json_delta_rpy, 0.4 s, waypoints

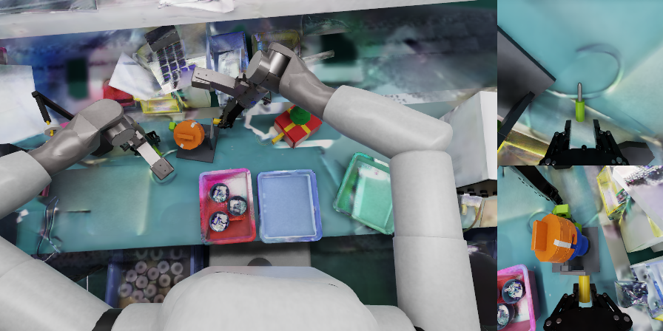R 479 112 116, -8 52 -85, 97 -15 -17, 18. L 423 350 47, 10 9 -99, -67 74 0, 35. Camera 138 3 855, 27 4 -96, 1 -100 -4

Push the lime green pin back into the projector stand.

{"right": {"position": {"x": -0.1, "y": 0.0, "z": 0.2}, "rotation": {"roll": 0.0, "pitch": -0.1, "yaw": -0.1}, "grip": 0.00}, "left": {"position": {"x": 3.2, "y": -1.5, "z": -30.2}, "rotation": {"roll": 0.0, "pitch": 0.0, "yaw": 1.5}, "grip": 0.50}}
